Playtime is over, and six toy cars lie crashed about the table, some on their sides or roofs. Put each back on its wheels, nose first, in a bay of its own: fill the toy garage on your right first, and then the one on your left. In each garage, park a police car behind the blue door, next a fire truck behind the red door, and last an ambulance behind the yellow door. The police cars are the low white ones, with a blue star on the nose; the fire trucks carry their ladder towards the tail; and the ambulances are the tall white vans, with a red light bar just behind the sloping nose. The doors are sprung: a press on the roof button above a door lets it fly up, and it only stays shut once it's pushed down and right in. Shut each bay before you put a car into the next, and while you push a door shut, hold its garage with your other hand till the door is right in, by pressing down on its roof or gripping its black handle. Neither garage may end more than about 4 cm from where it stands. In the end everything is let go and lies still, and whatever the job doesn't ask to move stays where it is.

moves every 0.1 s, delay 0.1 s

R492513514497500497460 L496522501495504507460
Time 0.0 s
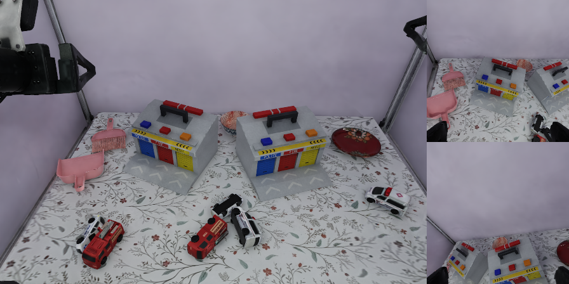C540 R588545371474518595590539518095 L438555362524545586597485481096

R483526529495500494460 L493544502490507514460
R472544541491500491460 L485565504484509518460
R463552546489498489460 L480572504482509519476
R460555543489497488460 L477572500481510517482
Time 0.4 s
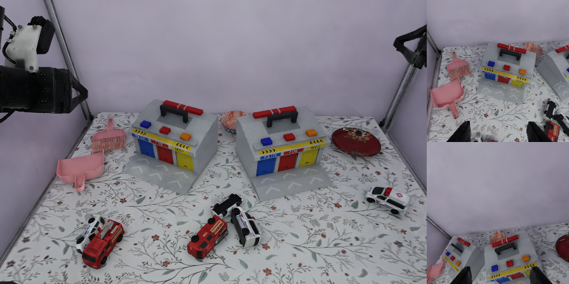C540 R581557380473531591592535515033 L434572364519560577598495480040

R461551538491497488468 L478572495481511514493
R461547529494497488485 L478569488481512511500
R459548526495497488500 L478569484481512508500
R458554522495496487500 L480567478481512505500
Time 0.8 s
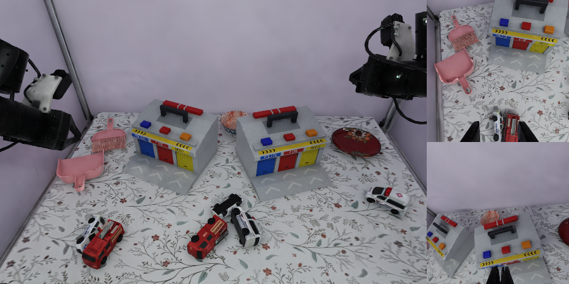C540 R568577390474547584595526515000 L425597362514579560597502474034

R459557520494496486500 L481566474481512503500
R460558516495496485500 L485565468481513499500
R460558512495496485500 L487564463481513496500
R460560506496495485500 L491562459482511493500
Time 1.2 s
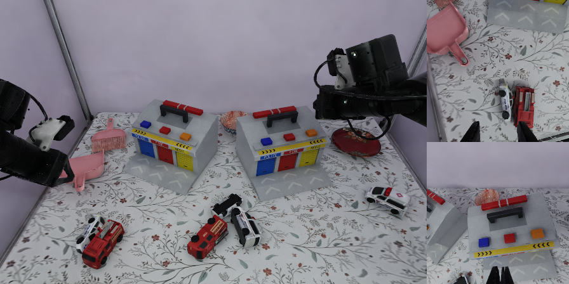C540 R555598394477560577597513519000 L417619354516590540595498468034

R461562502496495485500 L494560456483510490500
R467553499496495487500 L497548461486507490500
R473544498496496490500 L498538467489504491500
R485522500499498494500 L503519480494503493500
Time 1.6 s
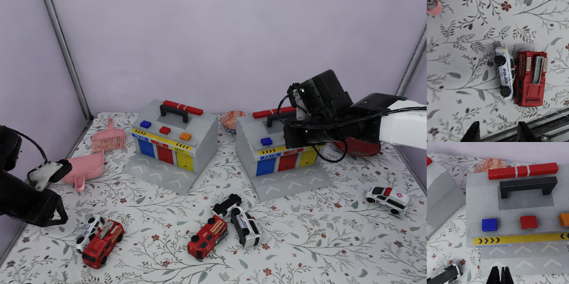C540 R544618392481570569597502525000 L413637342523595522593485467034

R493507502502499497500 L505508489497503495500
R497497503504500499500 L506499496500503496500
R498496503504500499500 L506498497500502496500
R498496502503500499500 L505498497500502496500
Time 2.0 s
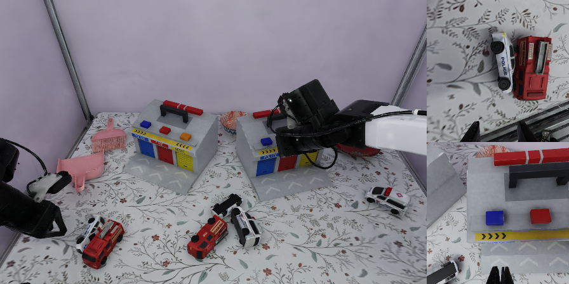C540 R543620392481571568597501526000 L413640340525595520593483466034

R498497502503500499500 L505498497500501497500
R498498501 L504498496499501497500
R498498501 L503499496
L502499496
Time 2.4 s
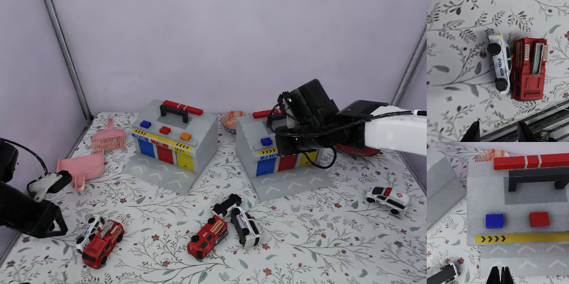C540 R543619393482569570597499526000 L414639340527594520592481465034

L501500498
hold
hold
hold
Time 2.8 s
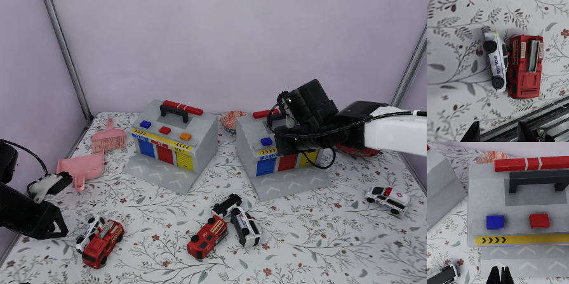C540 R543619393482569570597499526000 L415639339528594519591480465034

hold
R496507514492499498500 L498509512505496506500
R492514529485498496500 L497519523509491512500
R484514549486498498500 L504531522509493514500
R482512558489499500500 L510537519508496513500
R494526532489499499500 L508534517507496509500
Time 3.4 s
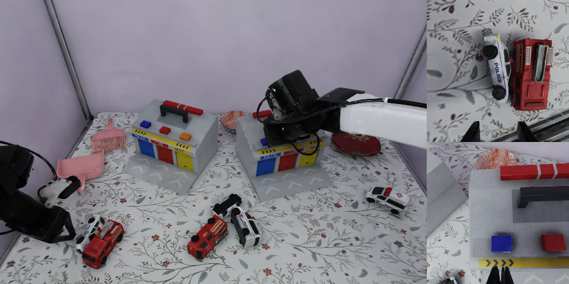C540 R537623406483575564597499526000 L418647341522595522592487464034

R500537506488498497500 L506531518506496506500
R515556476480497492500 L502528518505495504500
R522570461474498488500 L500526517504496503500
R524575459472498486500 L498523510503497503500
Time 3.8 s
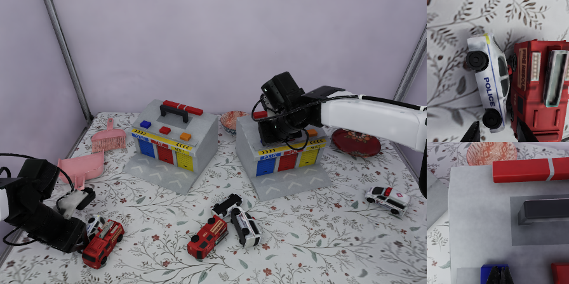C540 R537630410485579560597499526000 L421657342519596521593489465034

R529587454468498483500 L497519505501498503500
R528582455468498483500 L497512504501498503500
R528581455469498483500 L497506505502498503500
R518542475482499490500 L497503505503499503500
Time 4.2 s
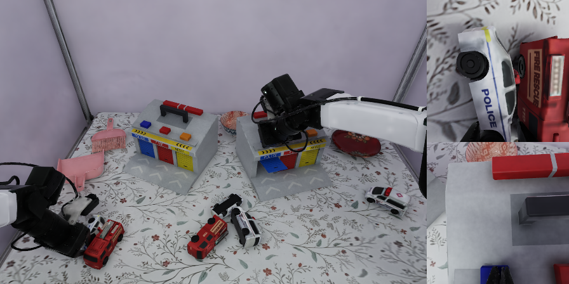C540 R537631410485579560597499526000 L421661342519596520593488466034

R507502495496501497500 L497502505503499504500
R503474503502501500500 L497503504502499504500
R498448510508502504500 L497502504502499503500
R501451488510502505500 L496502503502498503500
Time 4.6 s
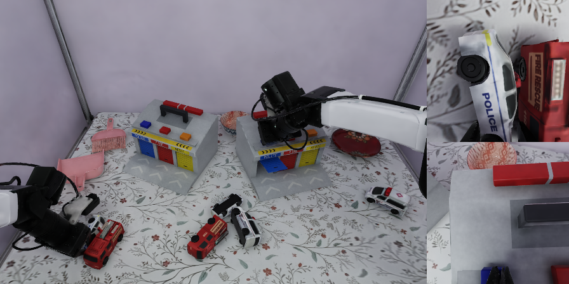C540 R537627411485578561597499525000 L421661343518596521593490466034

R502454469513502506500 L497502502
R510474446510499504500 L498501501
R512481438509498503500
R508479462508499505500
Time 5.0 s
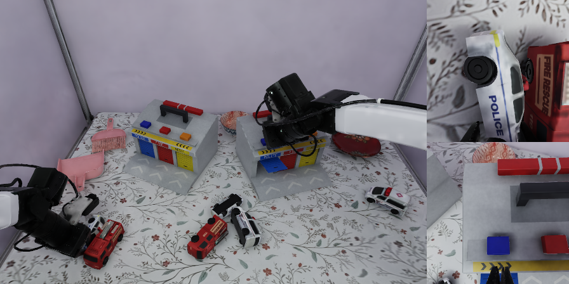C540 R539624396484574565596496529000 L420662343516596522594492467034

R505480486507502505500
R501482504505503506500
R501487505504503505500
R502490503502503504500
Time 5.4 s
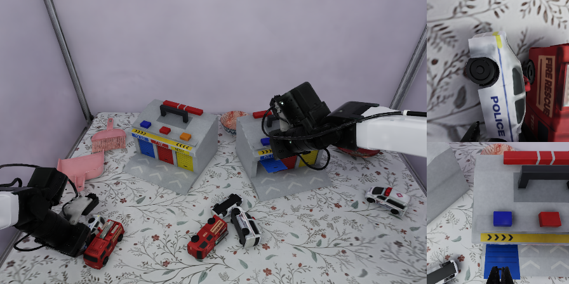C540 R540621392482571568595496530000 L420662343516596523594492467034

R503491502502503503500
R503491502501502503500
R503492501501502503500
R502492501
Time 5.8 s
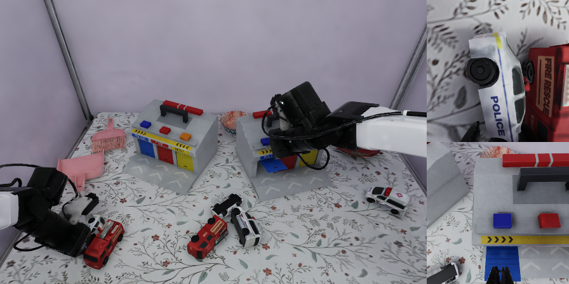C540 R540621393482570569596497528000 L420662343516596523594493467034

R500493500
R500496500
hold
hold
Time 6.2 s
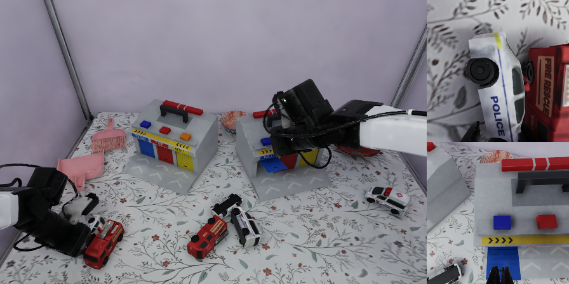C540 R540619392481569570596499527000 L420662343516596523594493467034

hold
L501501499
L501503499
L501503499499501500466
L500503500499500500466
L500502501500500500479
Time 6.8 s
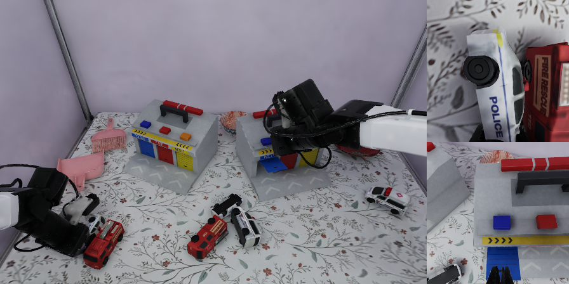C540 R540619392481569570596499527000 L421662343516596522594492467022

L499502501500500500479
L499502501500500500479
R490498491504485493540 L498484493497501500490
R480495481508470487540 L497466485494502499490
R476495469512459482540 L506447491497508496490
